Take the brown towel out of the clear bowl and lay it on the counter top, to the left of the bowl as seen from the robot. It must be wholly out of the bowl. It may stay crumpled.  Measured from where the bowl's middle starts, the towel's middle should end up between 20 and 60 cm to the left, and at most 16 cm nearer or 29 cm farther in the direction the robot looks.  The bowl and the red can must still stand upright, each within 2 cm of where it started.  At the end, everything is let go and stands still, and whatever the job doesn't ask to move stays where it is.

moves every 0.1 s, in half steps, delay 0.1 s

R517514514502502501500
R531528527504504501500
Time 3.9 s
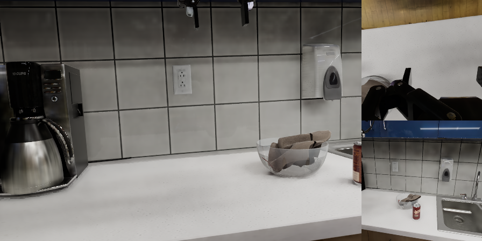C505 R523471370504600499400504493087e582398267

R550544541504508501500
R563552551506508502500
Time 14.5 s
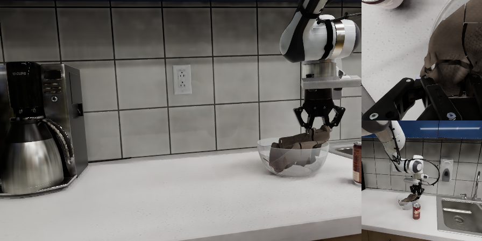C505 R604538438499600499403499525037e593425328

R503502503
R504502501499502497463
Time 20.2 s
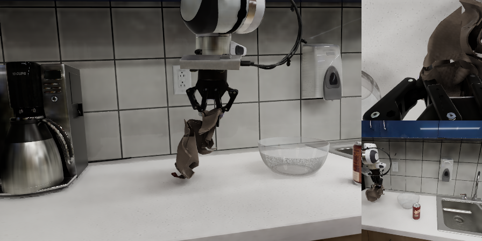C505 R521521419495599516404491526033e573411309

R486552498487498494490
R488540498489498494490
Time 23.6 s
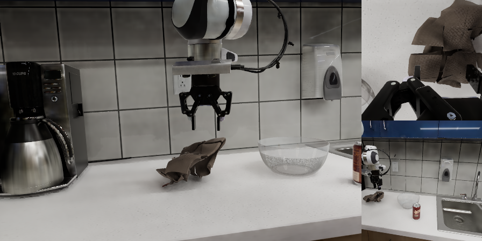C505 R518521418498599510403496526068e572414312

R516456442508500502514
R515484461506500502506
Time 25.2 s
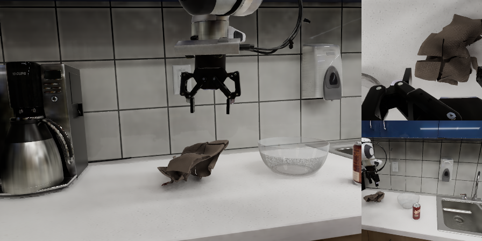C505 R520513410498599515404494526087e574407301

R499502504
R499502504
R499502504
R497502503
R497502503
R497502503
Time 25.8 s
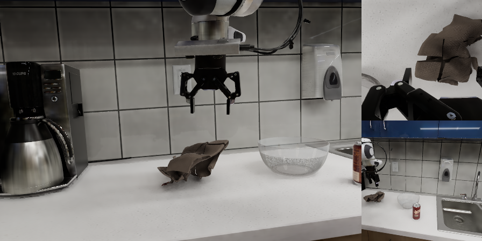C505 R520514409498599515404494526087e574407301

R499500504
R498498506
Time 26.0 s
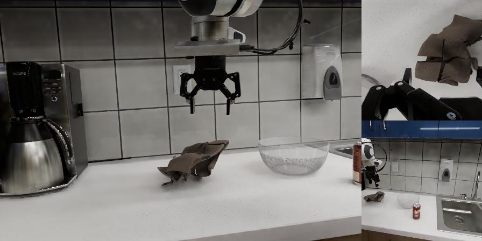C505 R520514409498599515404494526087e574407301

R499498504
hold
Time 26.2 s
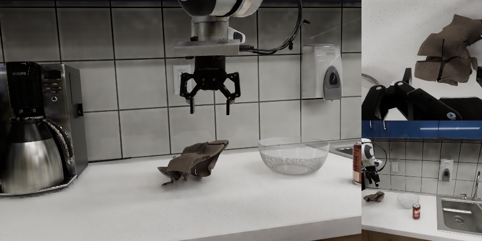C505 R520514410498599515404494526087e574407301

hold
hold
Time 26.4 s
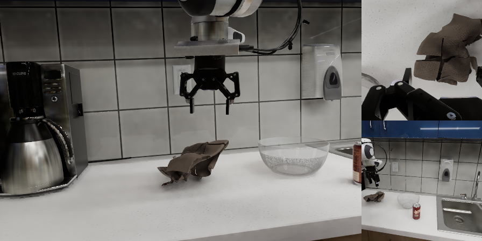C505 R520514410497599515403494525087e574407301

hold
hold
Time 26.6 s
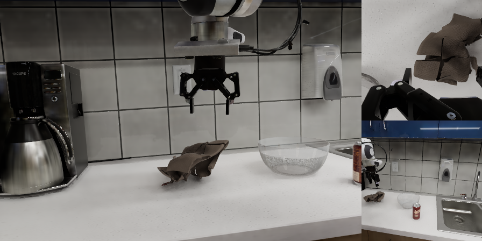C505 R520514410497599515403494525087e574407301

hold
hold
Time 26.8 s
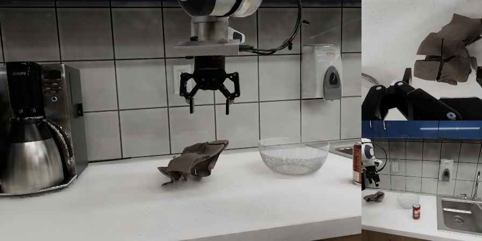C505 R520514410497599515403494525087e574407301

hold
hold
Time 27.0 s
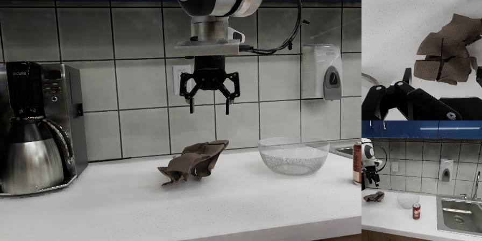C505 R520514410497599515403494525087e574407301

hold
hold
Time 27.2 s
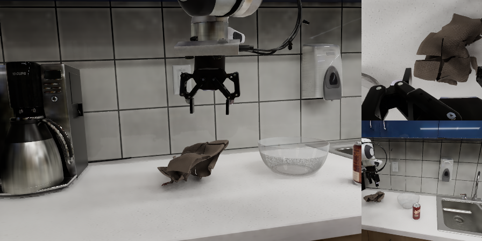C505 R520514410497599515403494525087e574407301

hold
hold
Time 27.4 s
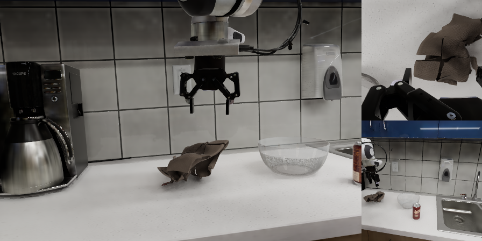C505 R520514410497599515403494525087e574407301

done
